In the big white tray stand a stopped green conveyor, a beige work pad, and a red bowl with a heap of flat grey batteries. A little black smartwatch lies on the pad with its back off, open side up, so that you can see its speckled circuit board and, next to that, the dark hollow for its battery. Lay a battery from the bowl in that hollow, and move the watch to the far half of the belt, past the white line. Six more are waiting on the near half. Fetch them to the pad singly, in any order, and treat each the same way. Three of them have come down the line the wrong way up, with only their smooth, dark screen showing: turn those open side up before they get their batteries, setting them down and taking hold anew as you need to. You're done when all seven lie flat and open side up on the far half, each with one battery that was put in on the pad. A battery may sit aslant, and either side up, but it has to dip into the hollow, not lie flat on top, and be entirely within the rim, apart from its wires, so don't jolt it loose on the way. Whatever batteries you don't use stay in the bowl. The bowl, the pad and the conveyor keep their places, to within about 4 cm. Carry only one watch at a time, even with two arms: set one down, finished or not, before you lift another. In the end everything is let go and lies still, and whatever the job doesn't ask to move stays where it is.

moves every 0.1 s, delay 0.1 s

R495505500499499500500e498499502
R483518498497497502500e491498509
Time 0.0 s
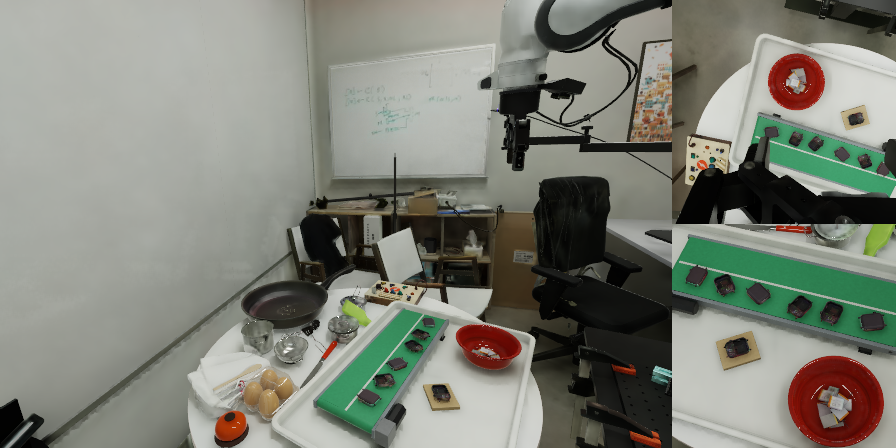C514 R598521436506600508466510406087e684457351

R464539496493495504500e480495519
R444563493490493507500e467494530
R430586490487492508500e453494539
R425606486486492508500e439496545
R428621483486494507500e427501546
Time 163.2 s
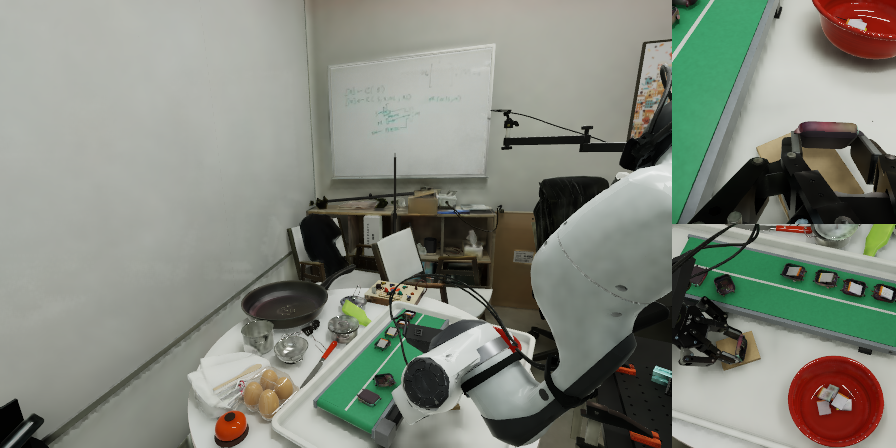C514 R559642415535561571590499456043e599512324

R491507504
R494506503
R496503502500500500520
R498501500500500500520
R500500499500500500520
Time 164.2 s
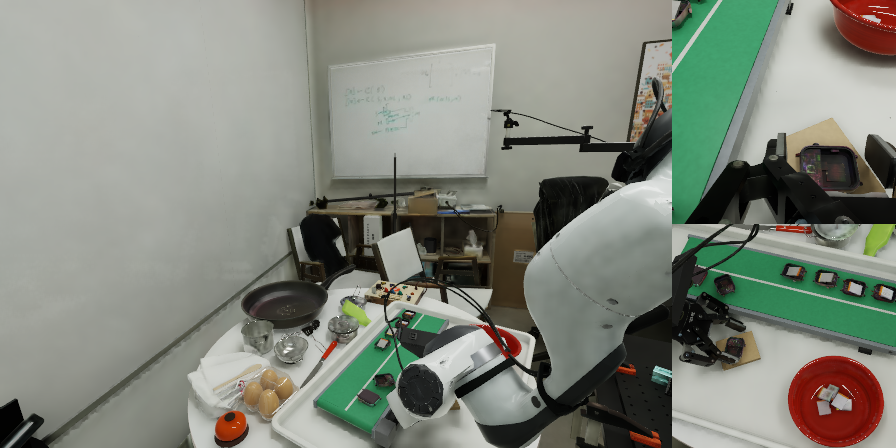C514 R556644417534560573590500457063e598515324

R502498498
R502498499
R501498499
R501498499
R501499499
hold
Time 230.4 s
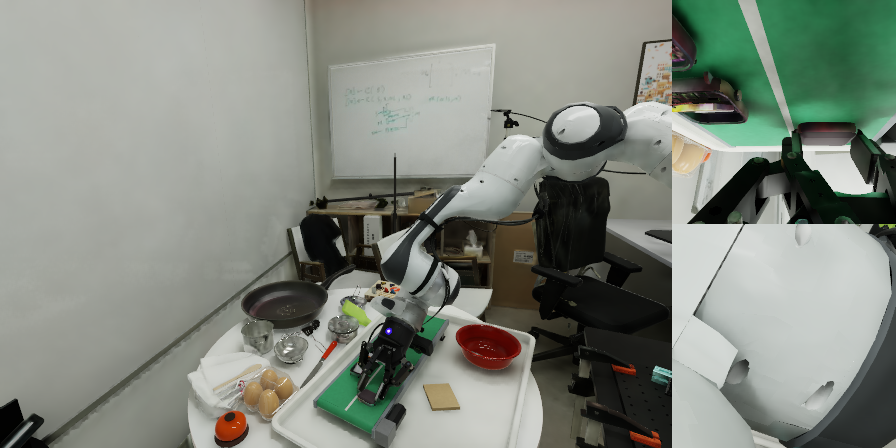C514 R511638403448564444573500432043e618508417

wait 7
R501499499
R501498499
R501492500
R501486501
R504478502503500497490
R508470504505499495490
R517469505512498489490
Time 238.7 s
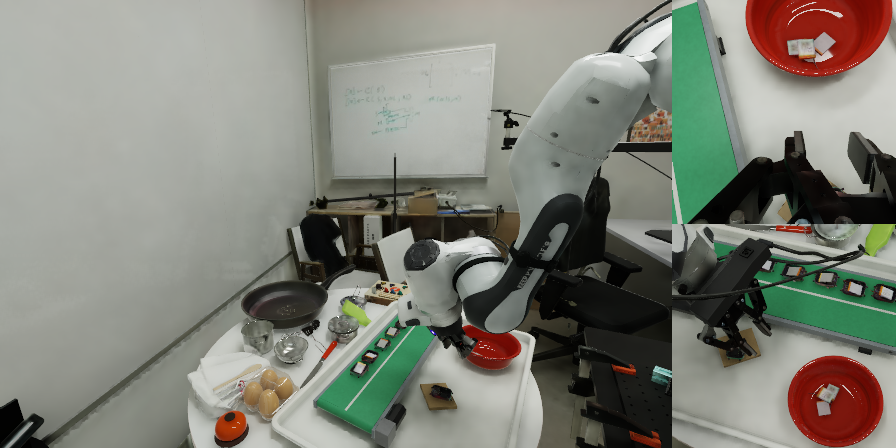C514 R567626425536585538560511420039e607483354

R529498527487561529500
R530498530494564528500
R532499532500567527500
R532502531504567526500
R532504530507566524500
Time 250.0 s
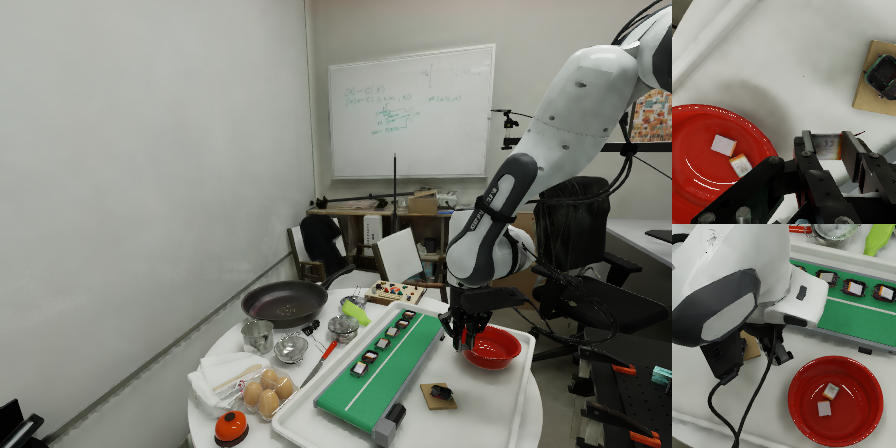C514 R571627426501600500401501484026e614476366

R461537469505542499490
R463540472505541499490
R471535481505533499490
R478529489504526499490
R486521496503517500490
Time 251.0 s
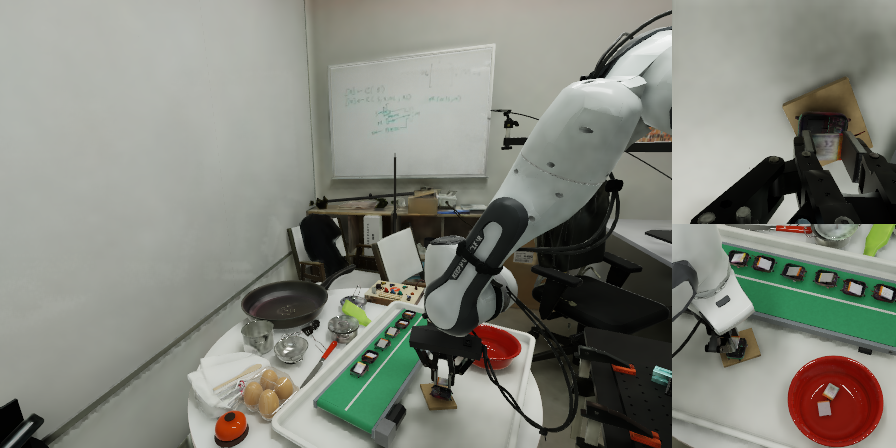C514 R556639413503600505409501541026e603488352

R499507502
R500507502
R500505502
R500503501
hold
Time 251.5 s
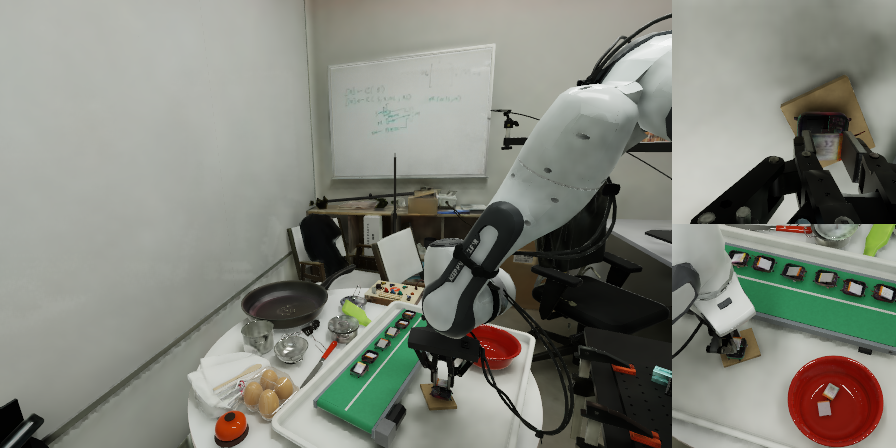C514 R556640413503600505410501543026e602490352

hold
hold
hold
hold
hold
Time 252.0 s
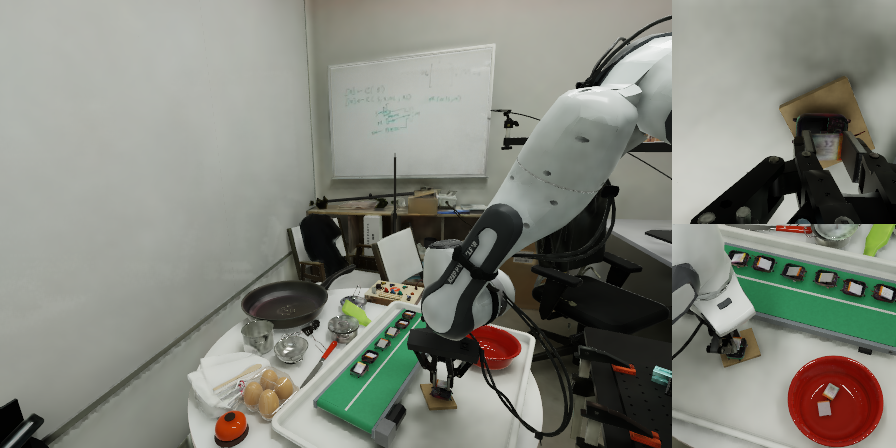C514 R555641413503600505410501543026e601490351

hold
hold
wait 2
R501501498499501501490
R500502498498501501490
R500505498497501502490
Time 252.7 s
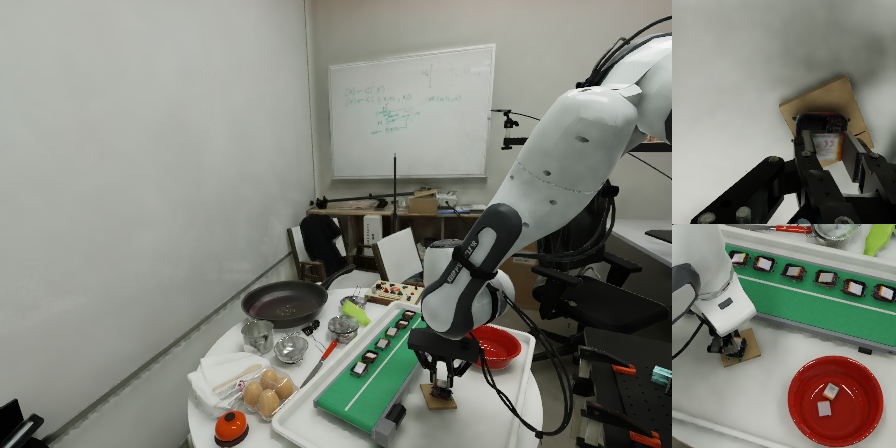C514 R555641413503600505410500543026e601490352

R500507498496501502490
R500509498496501502490
R499510499497501501490
R498508499
R497507500
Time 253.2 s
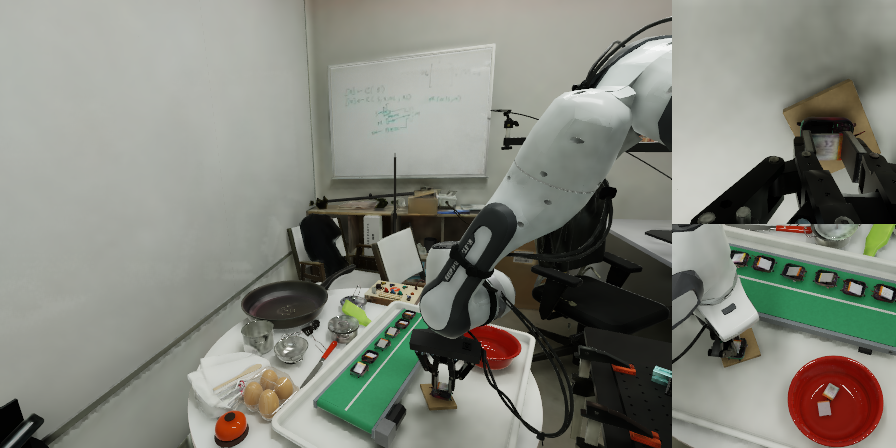C514 R556642413502600502410500543026e601491353

R497506500
R497506501
R497505501
R497505502
R498505502
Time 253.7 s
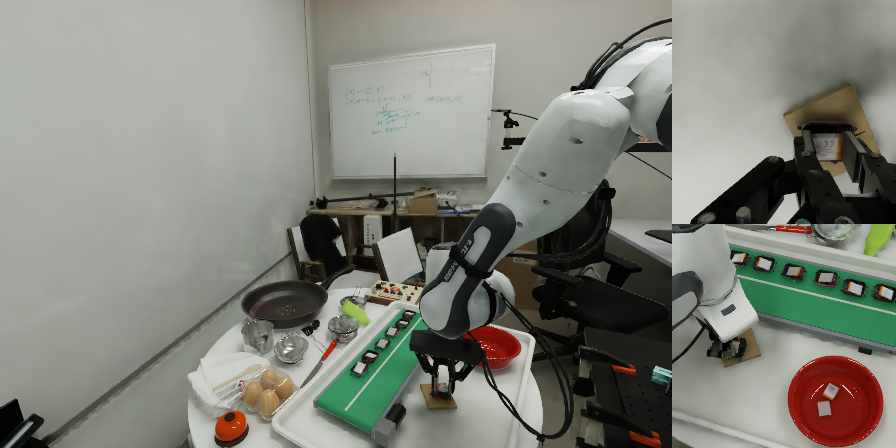C514 R556643412501600501410501544026e601491354

R498504503
R499503502
hold
R500500500500500500537
R500500500500500500537
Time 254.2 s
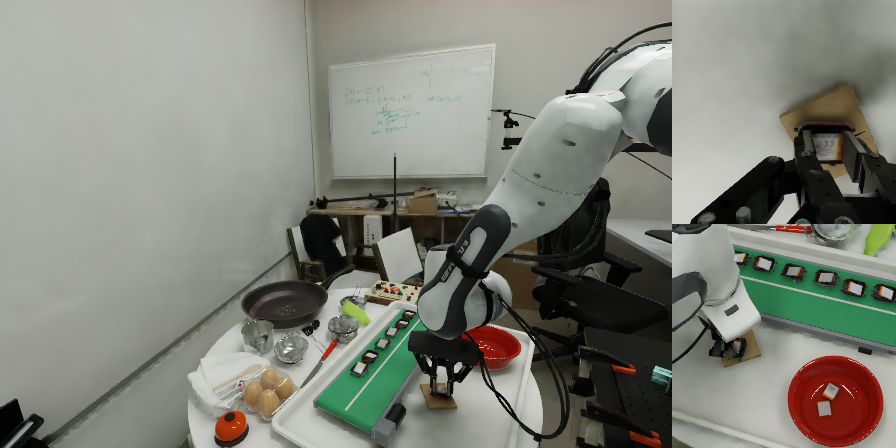C514 R555644412501600500410501544026e600492355

R500499501500500500537
R500499501500500500528
R500499501500500500518
R501499501500500500509
hold
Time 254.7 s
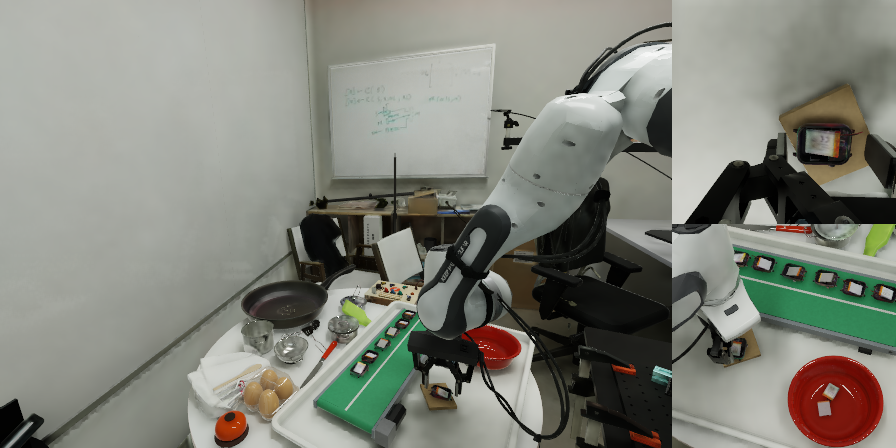C514 R555644412501600500410501544063e600492355

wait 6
R500502499
R501505499
R501506500500499501500
R501508500
R500509500
R500508501
R498506501
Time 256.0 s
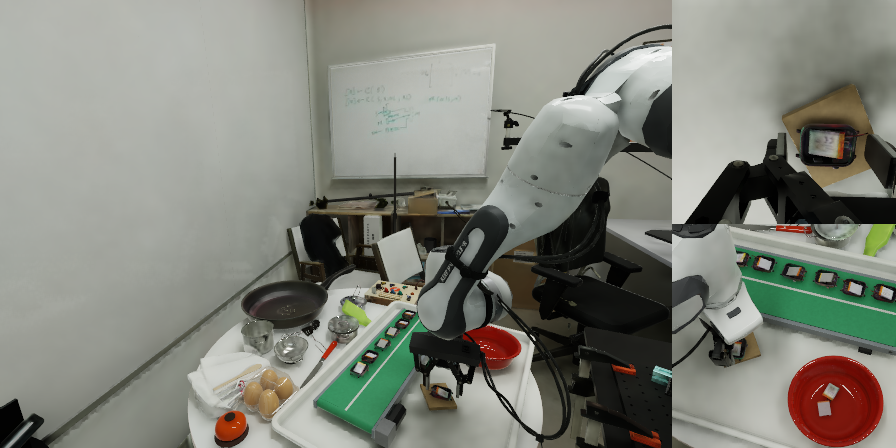C514 R556645412501600499410501543063e600492356

R498505501
R497504501
R497504501
R497504501
R498504501
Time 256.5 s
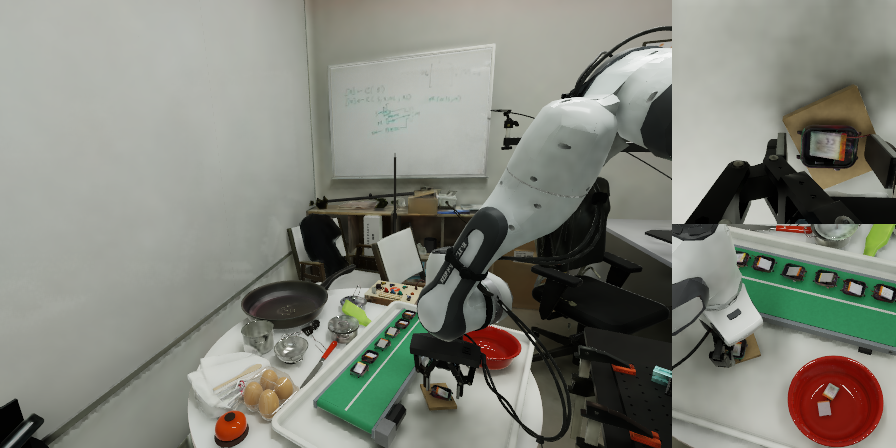C514 R556646412500600500410501543063e600492356

R499503501
hold
hold
hold
hold
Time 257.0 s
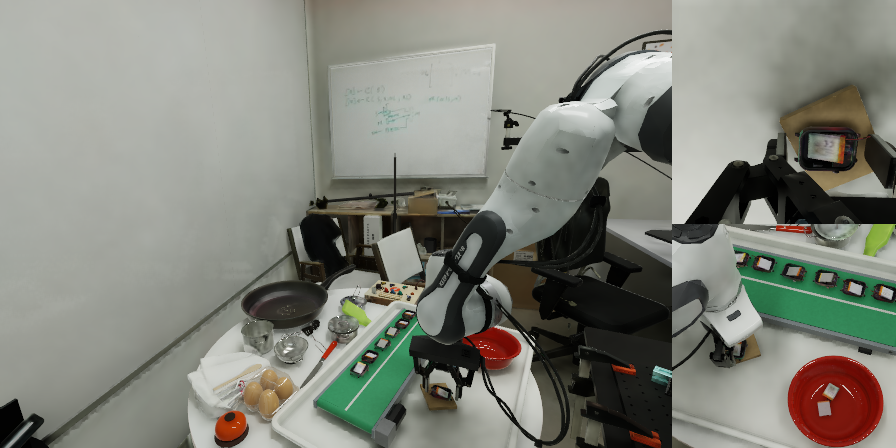C514 R556647413500600500410500543063e599493356

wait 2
R500499499500500500460
R500499499500500500460
R500499499500500500460
R500499499500500500460
R500499499500500500460
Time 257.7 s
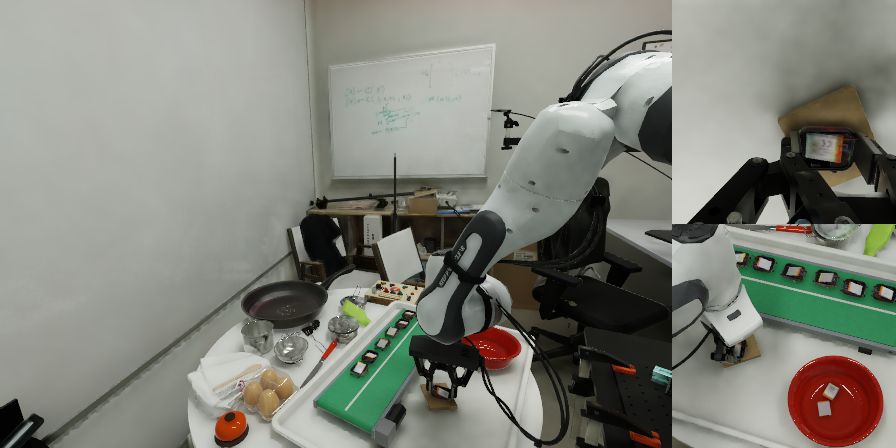C514 R555647413500600501410500543044e599493356

R500499499500500500460
R500499499500500500460
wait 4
R500498499
R500497499
R500492499
R500486499
R499474499500498500490
R499464499500497499490
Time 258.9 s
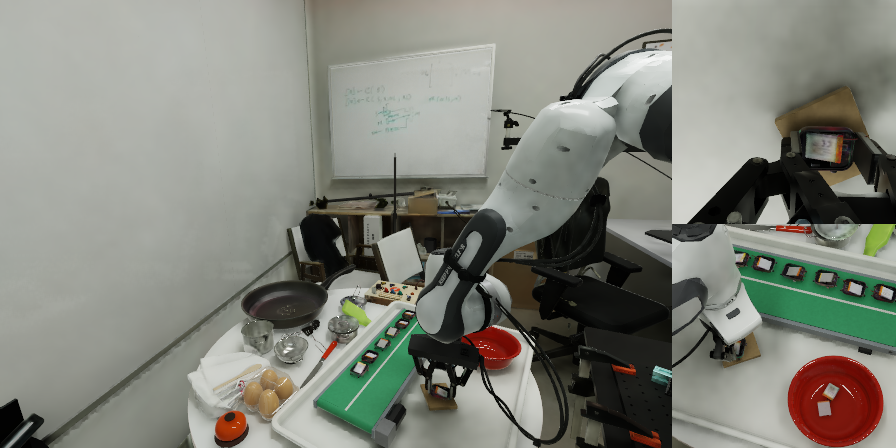C514 R554646413499600501410499543044e600492356

R494458498499491498490
R488456495498486497490
R473465494498475497490
R460474494498466497490
R442485497498454497490
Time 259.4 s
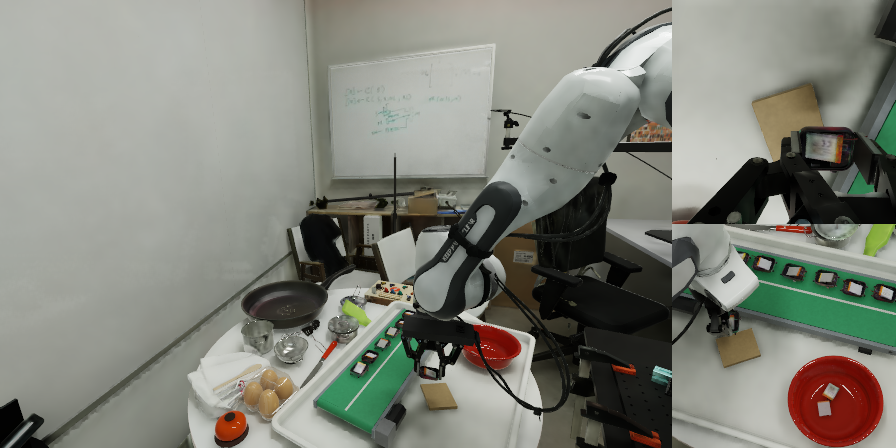C514 R548634413498600502404497529044e604486354

R431494500499446497490
R424502504500442496490
R421509508500441496490
R426514509501444495490
R431517510501448495490
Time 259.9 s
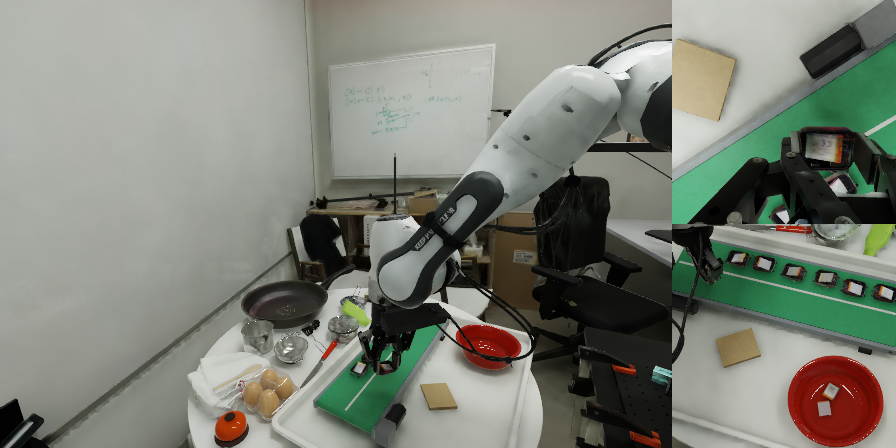C514 R520627410496600500409496458044e600491358

R444521510501458495490
R456525509501466496490
R471528508501477496490
R483529507501484496490
R492527507501491495490
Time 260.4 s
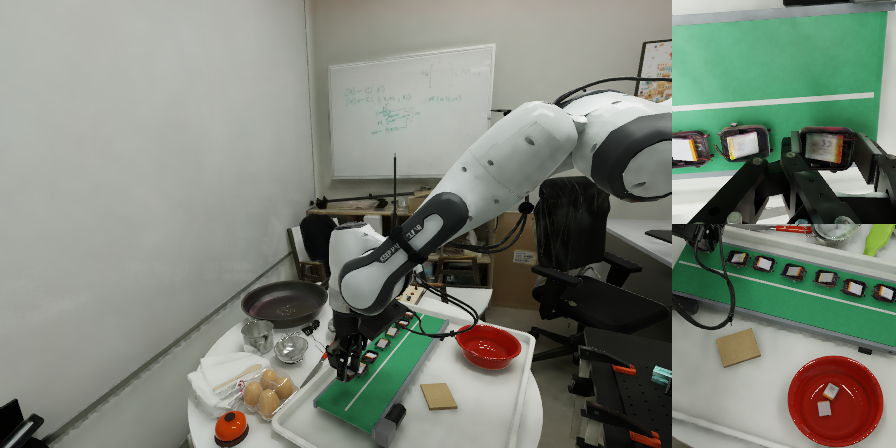C514 R501631411496600499438497422044e593505364

R497524506501494495490
R500519505501496496490
R502515505500497496490
R503511505500498496490
R503509505500499496490
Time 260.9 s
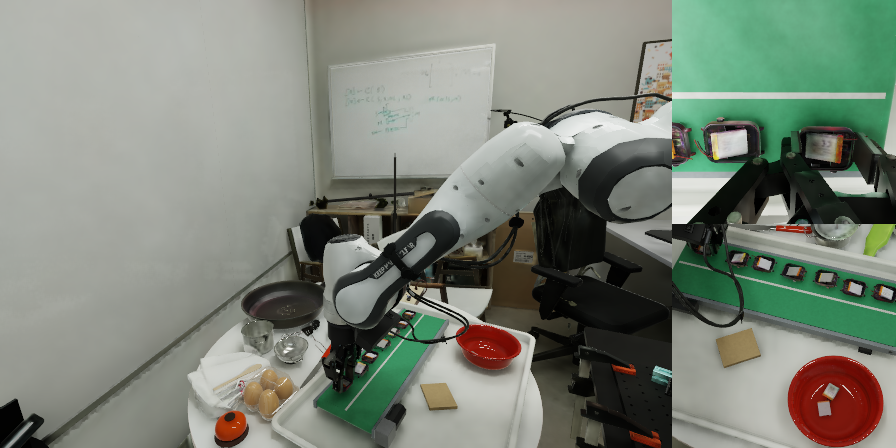C514 R498637412497600500442498419044e591511366

R504508504500499496490
R504507503500499496490
R504507503500499496490
R505507503500499496490
R505507503500499496490
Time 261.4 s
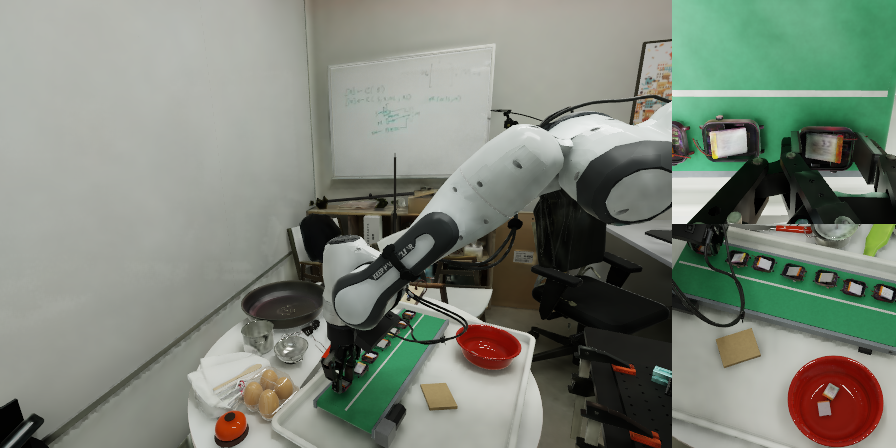C514 R498638412497600500442498419044e591512366

R504506504501499497490
R502504503501500498514
R501502501500500499512
R500500500500501499512
R500500500500501500505
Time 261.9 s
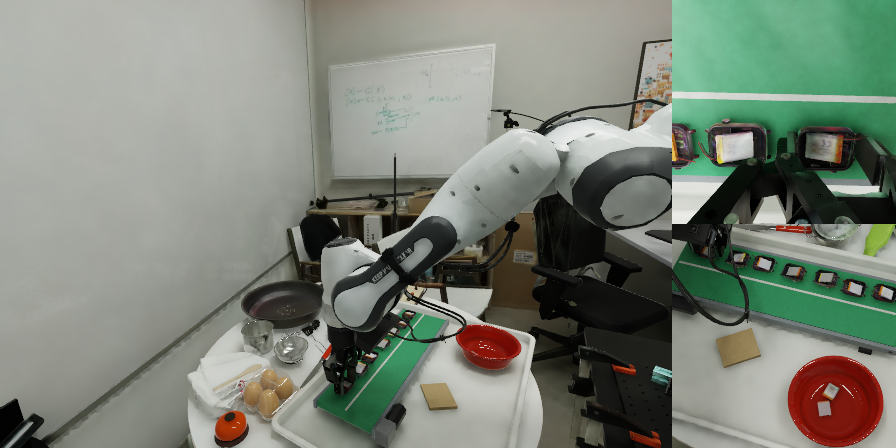C514 R499639413500600500443500418053e590513367

hold
hold
hold
hold
hold
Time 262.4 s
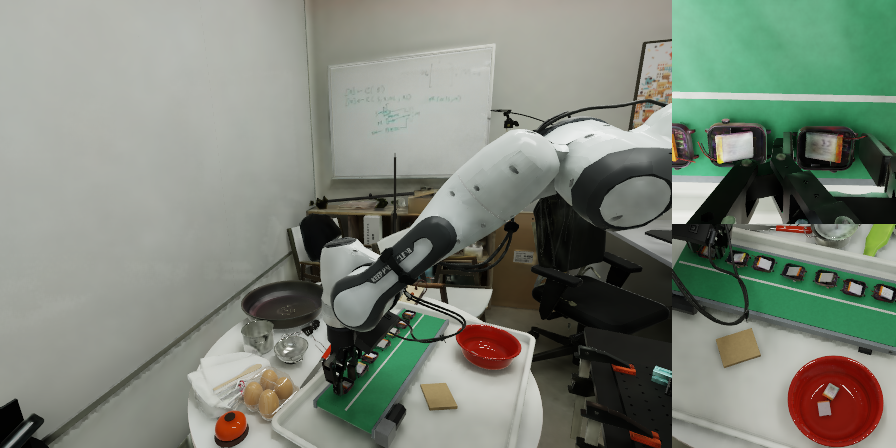C514 R499639413500600500443500418055e590513367

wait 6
R500494500
R501489500
R503475498
R505461496
R514444491
R524432486
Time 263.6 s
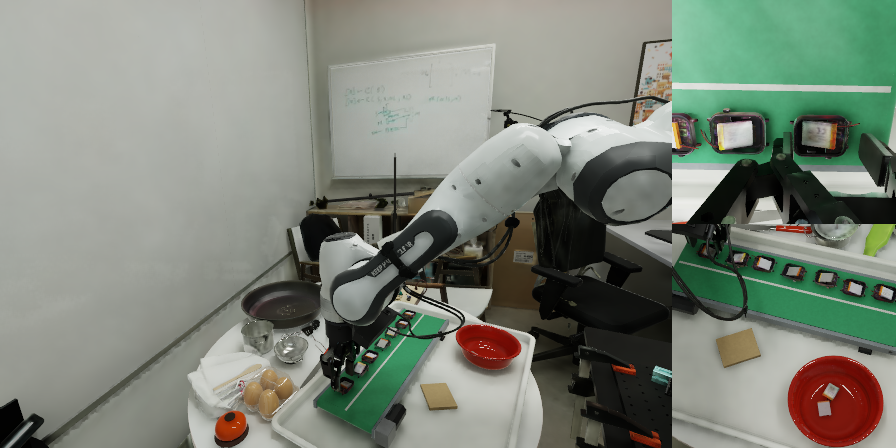C514 R498635413498600500443499418055e592510366

R533429480
R539430476499500497500
R539443478499500497500
R536456481498501497500
R530473486498501497500
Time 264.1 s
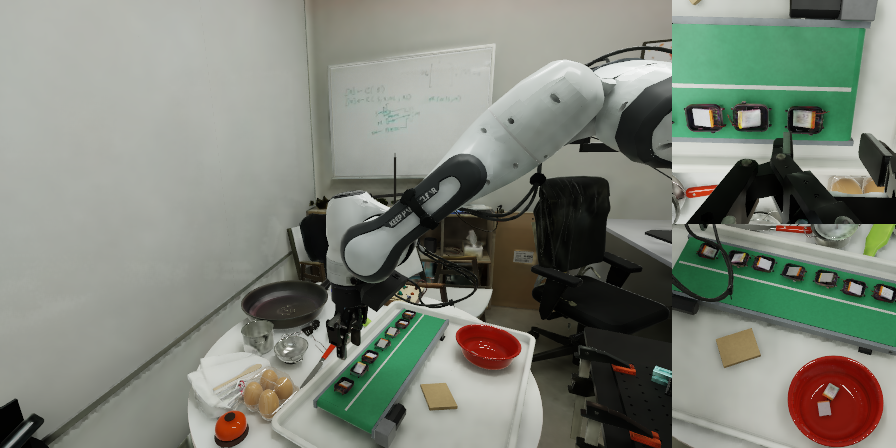C514 R503612409498600501443500418055e599493362

R524484491
R519492494
R515495496
R512496496
R510495497
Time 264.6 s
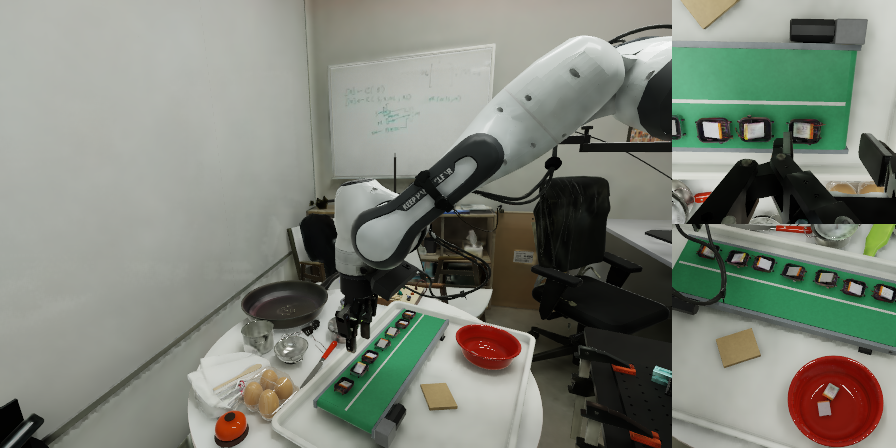C514 R507608407499600500443499418055e603487361

R509494497
R507494497
R505495497
R503497498
hold
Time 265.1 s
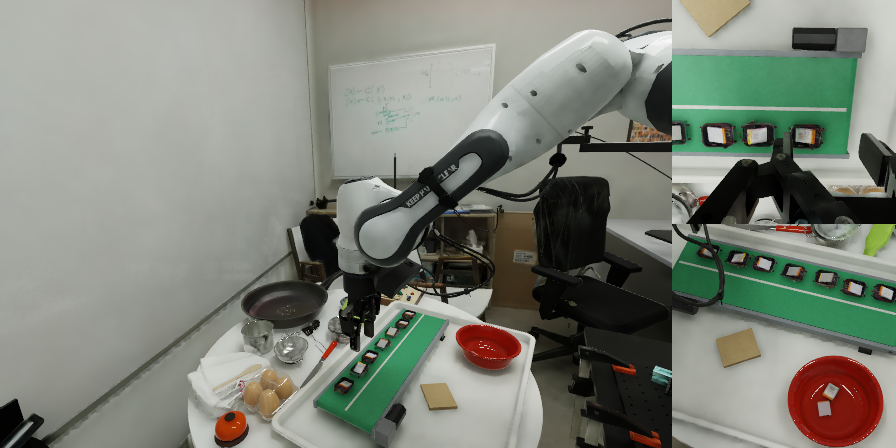C514 R509606406500600500443500418055e604486360

hold
R499502501
R499502501
R498501501
R498501501
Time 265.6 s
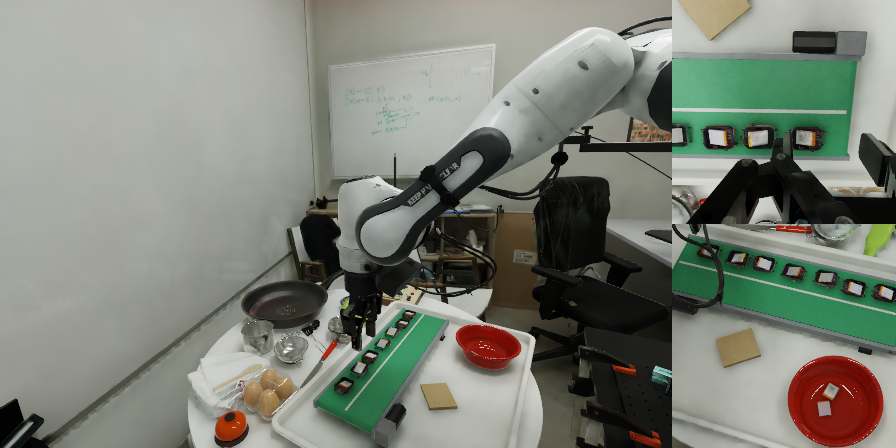C514 R510606406500600500443500418055e605486360

R498501501
R498501501
R498501500
R498501501
R498501501
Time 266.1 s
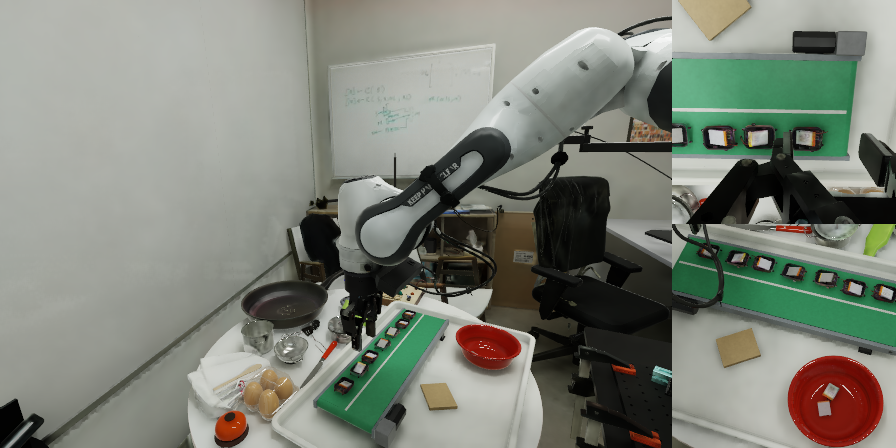C514 R510606406500600500443500418055e605486360

R498501501
R498501501
R498501501
R498501500
R498501500
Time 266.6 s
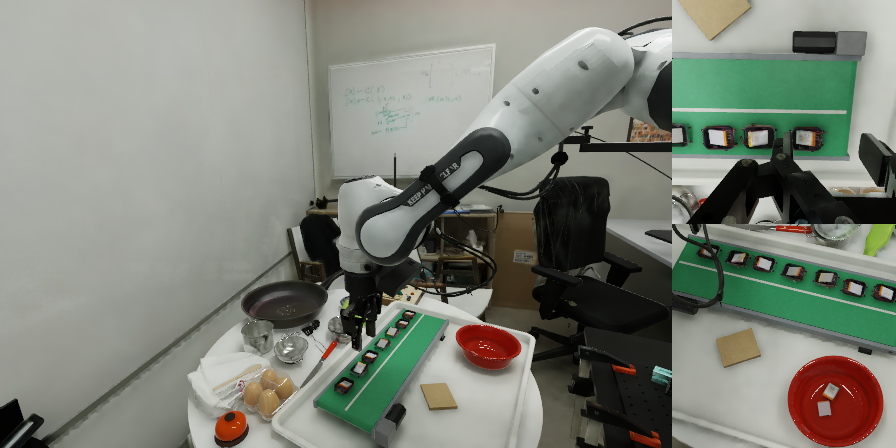C514 R510606406500600500443500418055e605486360

R498501501
R498501501
R498501500
done
